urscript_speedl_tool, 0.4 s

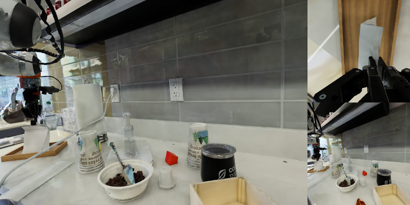R -608 135 813, -4 100 -1, 13 -1 -99, 9. Camera 281, -1 9 100, 100 7 0

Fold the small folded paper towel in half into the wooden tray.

speedl(in_tool([0.000, -0.034, 0.114, 0.00, 0.01, 0.00]), a=5)
rq_move(255)
